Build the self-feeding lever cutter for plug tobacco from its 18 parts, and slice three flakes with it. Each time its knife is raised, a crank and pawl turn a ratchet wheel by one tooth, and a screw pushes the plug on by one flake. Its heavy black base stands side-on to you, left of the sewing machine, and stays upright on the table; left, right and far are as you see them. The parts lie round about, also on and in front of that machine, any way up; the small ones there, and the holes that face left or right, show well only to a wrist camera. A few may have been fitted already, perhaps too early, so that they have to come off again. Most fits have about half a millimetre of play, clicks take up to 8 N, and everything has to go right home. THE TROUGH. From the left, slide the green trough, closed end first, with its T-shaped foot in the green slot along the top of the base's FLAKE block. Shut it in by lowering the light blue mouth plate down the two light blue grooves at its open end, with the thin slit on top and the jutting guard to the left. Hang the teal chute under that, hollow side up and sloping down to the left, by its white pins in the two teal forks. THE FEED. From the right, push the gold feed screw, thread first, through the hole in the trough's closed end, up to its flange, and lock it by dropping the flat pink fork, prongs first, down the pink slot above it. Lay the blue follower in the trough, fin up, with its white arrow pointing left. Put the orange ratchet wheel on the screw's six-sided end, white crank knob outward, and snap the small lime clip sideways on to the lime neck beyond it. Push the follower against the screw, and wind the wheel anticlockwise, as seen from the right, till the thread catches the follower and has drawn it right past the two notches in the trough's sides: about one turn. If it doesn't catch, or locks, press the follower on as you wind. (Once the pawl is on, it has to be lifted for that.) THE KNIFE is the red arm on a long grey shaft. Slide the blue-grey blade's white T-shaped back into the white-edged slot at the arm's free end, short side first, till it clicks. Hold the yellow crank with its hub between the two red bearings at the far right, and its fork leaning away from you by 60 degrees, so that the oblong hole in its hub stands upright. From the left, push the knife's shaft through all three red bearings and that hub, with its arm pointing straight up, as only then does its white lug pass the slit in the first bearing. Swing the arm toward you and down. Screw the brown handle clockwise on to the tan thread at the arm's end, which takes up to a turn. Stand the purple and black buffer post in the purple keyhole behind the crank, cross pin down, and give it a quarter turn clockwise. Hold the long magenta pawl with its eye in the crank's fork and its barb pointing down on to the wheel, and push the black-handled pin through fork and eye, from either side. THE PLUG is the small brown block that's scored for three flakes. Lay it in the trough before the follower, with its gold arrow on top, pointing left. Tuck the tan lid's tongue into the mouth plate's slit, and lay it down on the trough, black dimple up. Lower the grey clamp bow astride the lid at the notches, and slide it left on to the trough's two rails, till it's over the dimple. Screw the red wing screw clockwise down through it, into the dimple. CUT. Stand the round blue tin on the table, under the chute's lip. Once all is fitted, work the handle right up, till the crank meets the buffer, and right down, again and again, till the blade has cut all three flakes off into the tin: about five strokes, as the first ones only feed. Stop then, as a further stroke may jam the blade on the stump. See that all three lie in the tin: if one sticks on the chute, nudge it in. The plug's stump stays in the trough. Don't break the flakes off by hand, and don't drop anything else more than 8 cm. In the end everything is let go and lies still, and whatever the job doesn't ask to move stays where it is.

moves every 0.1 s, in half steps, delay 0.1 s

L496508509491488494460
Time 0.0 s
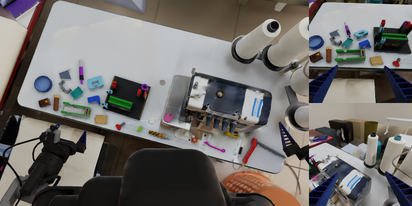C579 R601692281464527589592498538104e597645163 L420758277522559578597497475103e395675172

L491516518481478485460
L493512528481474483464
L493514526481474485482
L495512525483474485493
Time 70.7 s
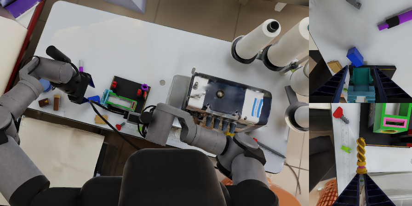C579 R496774285482598512523492597012e564711252 L431776313519598495530499596059e398672265

R508496519
R505496515498502500490
R503496516498502502490
R503496514496500503490e510482521
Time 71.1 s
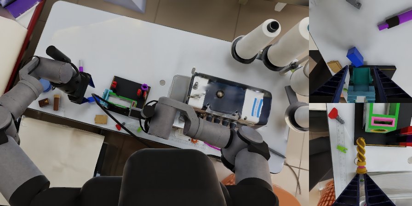C579 R497773288481598511523494597012e566707256 L431776313519598495530499596059e398672265

R504498509e510482522
R504496511500502502490
R501496506499504504490
R499494508499504504490
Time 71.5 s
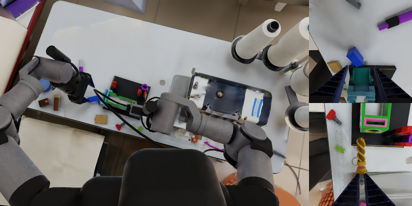C579 R497772290479597510524496597012e567705258 L431776313519598495530499596059e398672265

R499496506499504504490
R501496504499504504490
R501498504499502504490e513492506
R501498504501502504490e513490506
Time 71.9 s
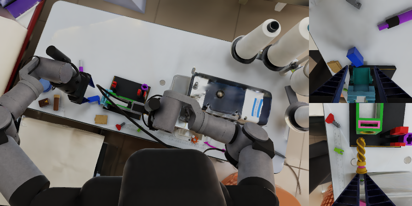C579 R497771290476597509526498596012e569705259 L431776313519598495530499596059e398672265

R501496506501502504490
R499496504
R499496506499502504490
R501496506499504504490
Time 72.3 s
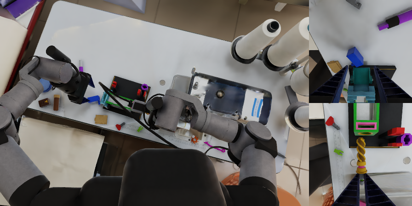C579 R497770292474596509527498596012e570704259 L431776313519598495530499596059e398672265

R503496506
R501496504499504504490
R499496504499504506490
R501498504
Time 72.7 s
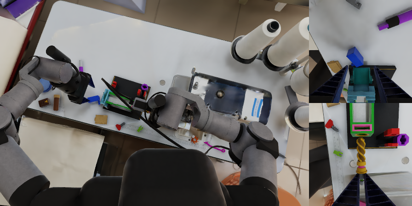C579 R497770293471595510530499595012e571704259 L431776313519598495530499596059e398672265

hold
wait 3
R494500501
R488500502500498502490
R483498505
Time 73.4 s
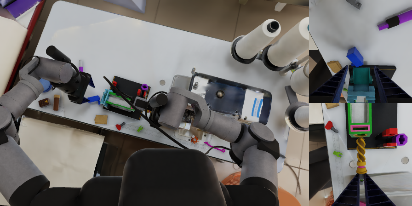C579 R496770293470595509530500595012e571704259 L431776313519598495530499596059e398672265

R481498506
R475500507
R475500509
R481500508
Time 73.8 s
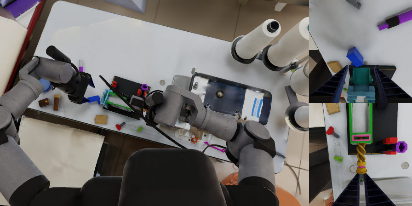C579 R492769294470595509529500596012e568704260 L431776313519598495530499596059e398672265

R481500508
R479500506
R479500506
R487500505
